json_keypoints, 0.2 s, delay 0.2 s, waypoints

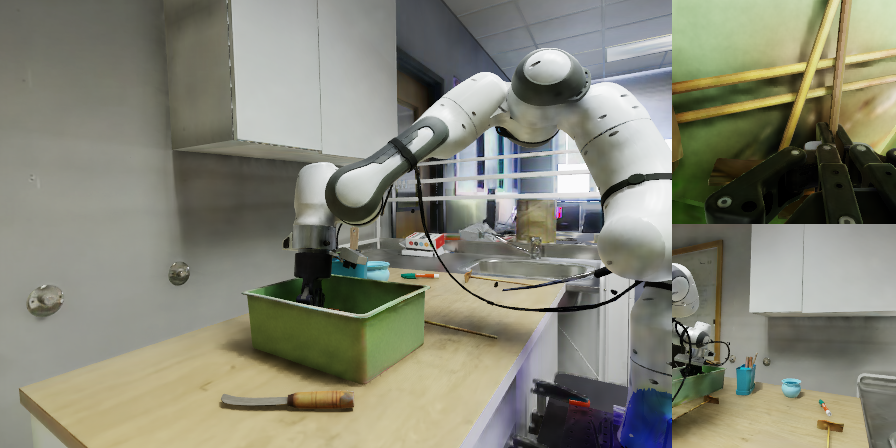R 561 218 24, -6 20 -98, -41 89 20, 6. Camera 75 786 292, 59 -81 -6, -81 -59 -4
{"arm": {"points": [568.1, 194.7, 141.3, 566.8, 206.5, 21.2, 556.1, 230.0, 26.5]}}

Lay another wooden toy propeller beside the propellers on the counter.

{"arm": {"points": [534.4, 171.0, 194.2, 563.1, 201.5, 81.3, 553.7, 218.7, 85.3]}}
